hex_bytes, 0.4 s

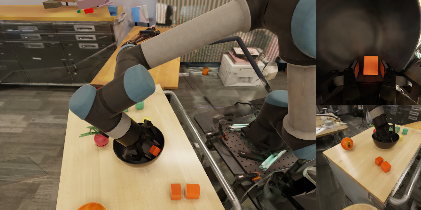R -23 505 362, 52 84 13, 51 -43 74, 42. Camera 547, 0 65 76, 100 0 0

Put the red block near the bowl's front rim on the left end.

8037FD7FF8008008008CF
